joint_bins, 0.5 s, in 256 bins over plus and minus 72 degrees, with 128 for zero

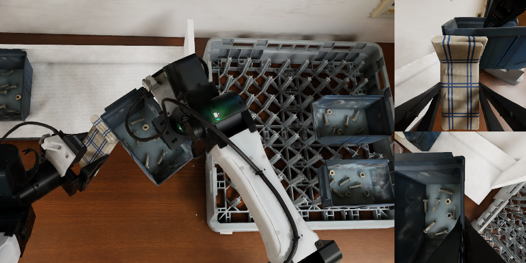R joints 26 117 121 -71 -8 -10, 415 -16 239, 28 30 -91, 62 -78 -7, 3. L joints 2 83 41 11 46 23, 374 138 195, 61 -71 -35, -75 -66 2, 62. Camera 150 9 953, 32 -11 -94, -4 -99 10

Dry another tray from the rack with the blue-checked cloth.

128 128 128 128 128 128 0 140 128 130 117 138 139 127
